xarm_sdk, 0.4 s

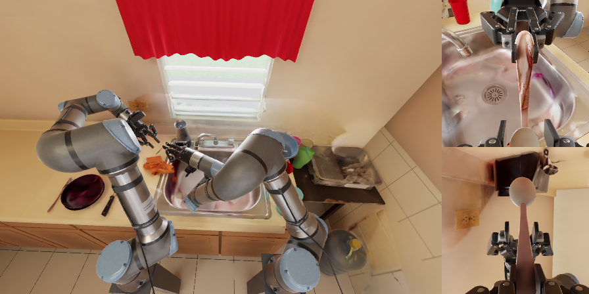R 492 246 244, 45 89 -1, -89 45 0, 22. L 533 325 212, -36 -69 -63, -89 45 1, 42. Camera -101 -46 911, 67 2 -74, 4 -100 1
right.set_servo_cartesian([491.7, 246.2, 243.9, 174.4, 89.3, -122.5])
right.set_gripper_position(216)
left.set_servo_cartesian([532.8, 325.1, 212.3, 178.9, -51.2, -116.1])
left.set_gripper_position(411)

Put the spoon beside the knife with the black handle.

right.set_servo_cartesian([491.5, 246.2, 244.7, 175.3, 89.4, -121.6])
right.set_gripper_position(0)
left.set_servo_cartesian([518.3, 299.3, 190.9, 179.4, -50.9, -116.5])
left.set_gripper_position(20)
